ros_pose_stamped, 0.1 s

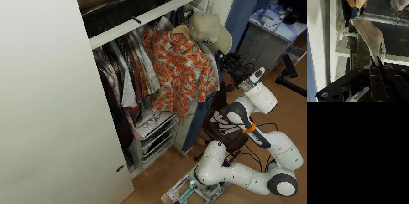R 290 -225 796, 94 2 33, 3 99 -15, 3. Camera -71 483 1409, 45 -37 -81, -64 -77 0
pose: {position: {x: 0.2895, y: -0.2245, z: 0.7962}, orientation: {x: -0.051, y: 0.577, z: -0.055, w: 0.814}}
gripper: {position: 0.0029}

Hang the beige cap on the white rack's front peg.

pose: {position: {x: 0.2989, y: -0.2188, z: 0.7734}, orientation: {x: -0.029, y: 0.580, z: -0.060, w: 0.812}}
gripper: {position: 0.0003}
